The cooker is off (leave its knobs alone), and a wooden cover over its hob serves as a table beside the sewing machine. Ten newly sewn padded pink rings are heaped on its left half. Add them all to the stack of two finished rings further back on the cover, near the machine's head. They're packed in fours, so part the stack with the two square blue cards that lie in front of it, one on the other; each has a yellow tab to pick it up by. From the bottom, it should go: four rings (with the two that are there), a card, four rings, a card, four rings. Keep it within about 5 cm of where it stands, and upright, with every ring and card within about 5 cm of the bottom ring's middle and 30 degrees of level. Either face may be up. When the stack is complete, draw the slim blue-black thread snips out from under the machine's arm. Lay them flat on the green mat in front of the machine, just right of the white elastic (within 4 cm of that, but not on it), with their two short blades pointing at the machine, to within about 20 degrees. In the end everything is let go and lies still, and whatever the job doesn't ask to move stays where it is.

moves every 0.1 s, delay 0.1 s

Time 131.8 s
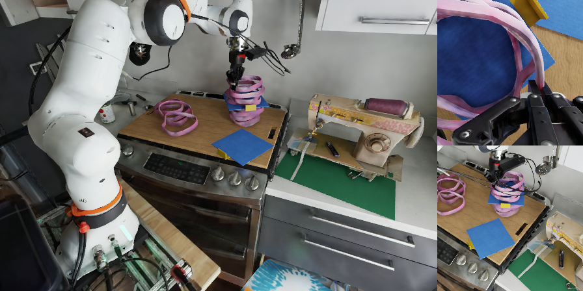C536 R515605499494600496447493416007e453520404

R498500498
R498498497
R498496497
R498496498501501500522
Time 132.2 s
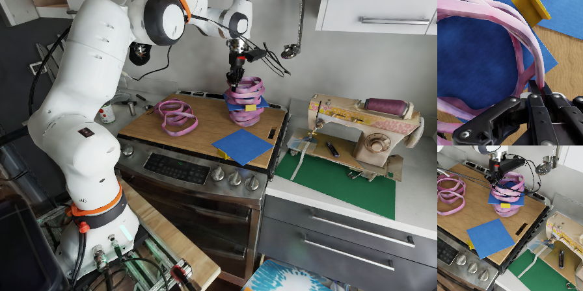C536 R515606499494600496446494416007e453519404

R499497499501501500522
R499499499500500501522
R499500500500500501510
R500490501
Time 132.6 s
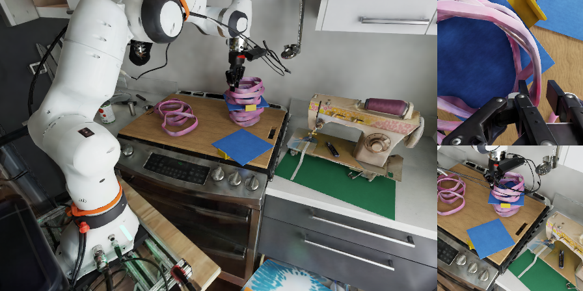C536 R515605499494600497446494416029e452518403

R500480502
R495467494500501501500
R489457486500502501500
R483463474500504500500
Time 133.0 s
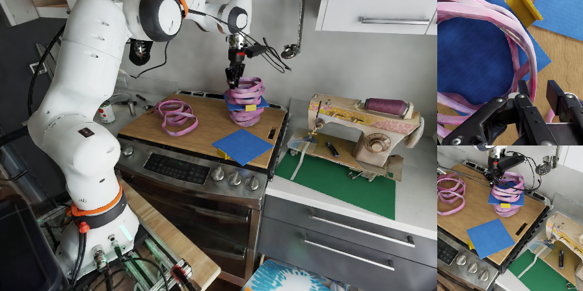C536 R515598498495600497445495416029e451515401

R478474463500505500500
R475486457500506500500
R477502454501506500500
R481514454501506500500
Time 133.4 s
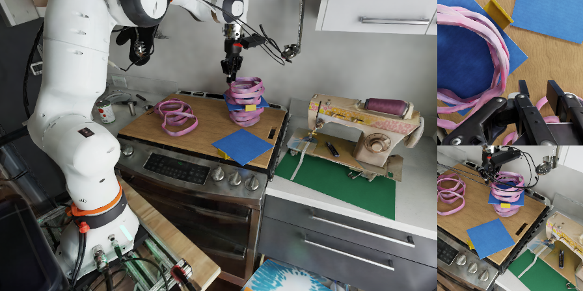C536 R510591487496600497441495419029e445507393

R484521455502505500500
R486525456502505500500
R488525458502505500500
R488524460502505500500
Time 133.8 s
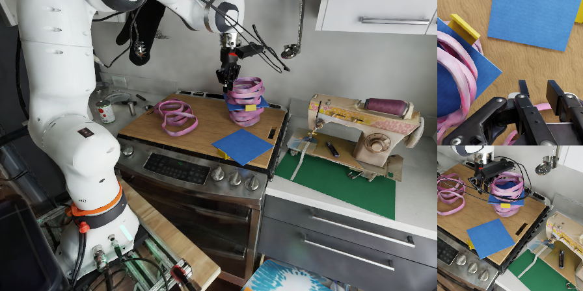C536 R506599473497600497437495422029e440500384

R489523462502505500500
R490522463503505500500
R491521464503505499500
R491521465503505499500
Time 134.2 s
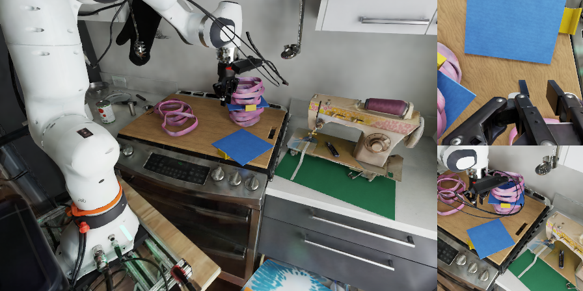C536 R504608460497600497433496426029e436496377

R492521465503505499500
R492520466502505499500
R493520466502505499500
R494520467502505499500
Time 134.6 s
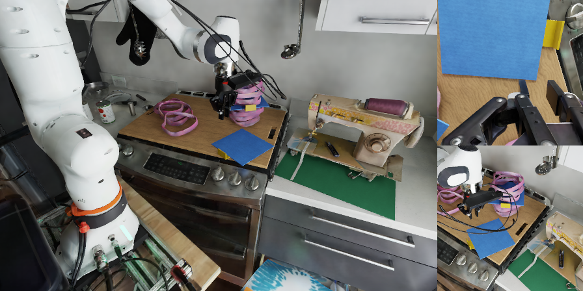C536 R502617448498600498429497429029e433494372

R495518469503505498500
R497511479503504498500
R498507483502503499500
R499504487502502499500
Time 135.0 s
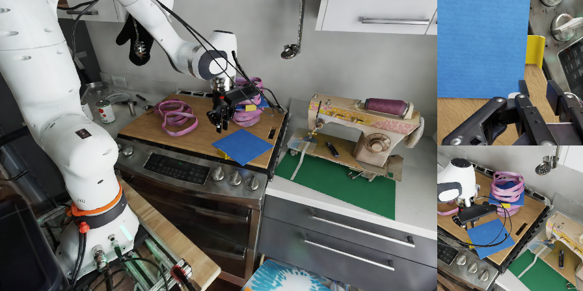C536 R500624438498600499426498433029e432493369

R501503490502502499500
R502502492502502498500
R503501494
R503499496
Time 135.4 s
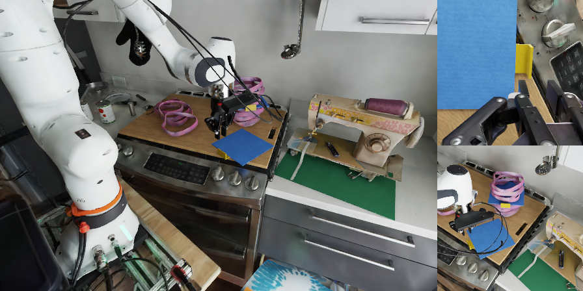C536 R498627433499600499425498434029e431492367

R504498497
R505497498
R506497498502501499500
R506497499
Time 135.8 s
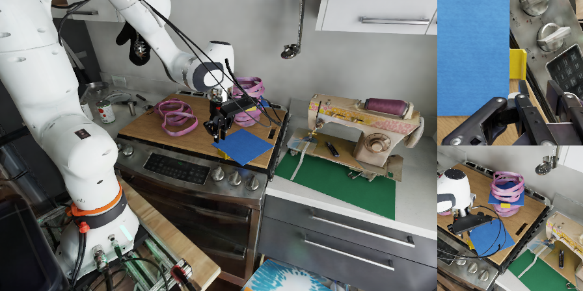C536 R498629430499600499424499435029e431492366

R506495501
R506494504
R506492506
R506492507
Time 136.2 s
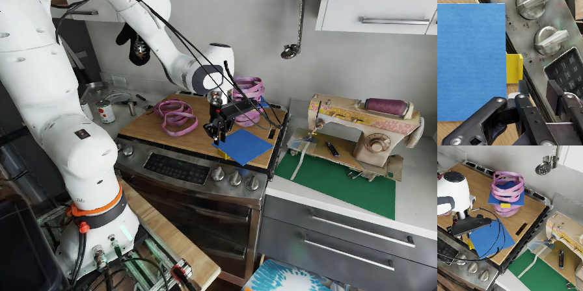C536 R498630429499600499423499436029e431492366

R506492507
R506492507
R505493506
R504494506
R504497505
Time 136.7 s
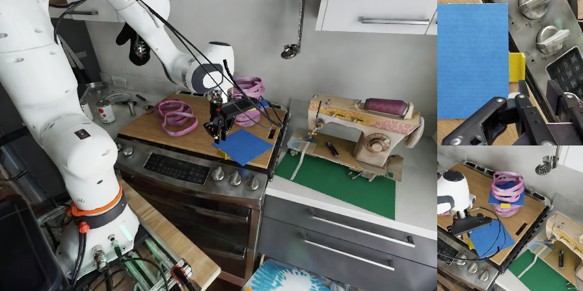C536 R499628430500600501423501436029e430492365

R503499504
R502500502
R500502501
R500502500
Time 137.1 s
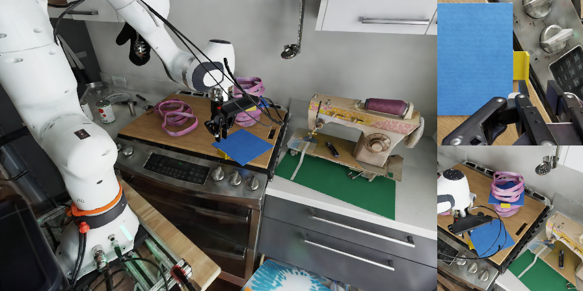C536 R499627431501600502423502436029e430492365

R500503500
R500503500
R500502500
R501502501
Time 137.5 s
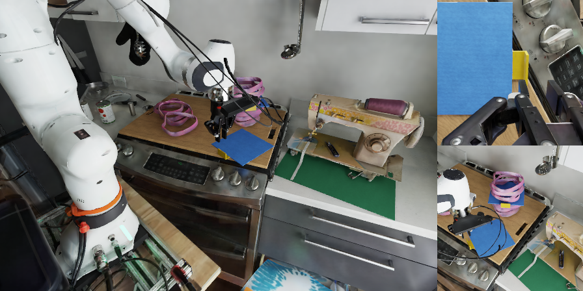C536 R499627430500600501424501435029e430492365

R501502501
R501503501
R501503501
R501503501
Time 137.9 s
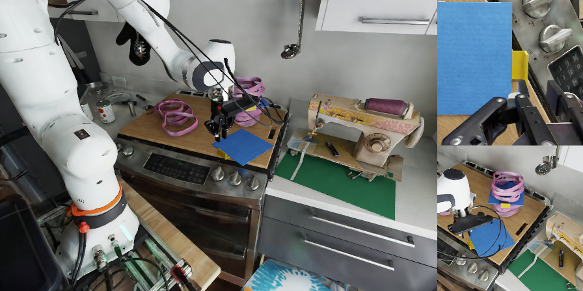C536 R499628431500600501424500435029e430492366

R501502501
hold
hold
hold
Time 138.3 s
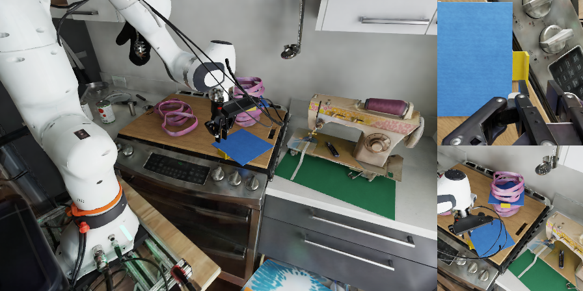C536 R499628431499600501424500435029e431492366

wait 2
R503514502500500499506
R506528503500499499506
R506530503500499499506
R504536502
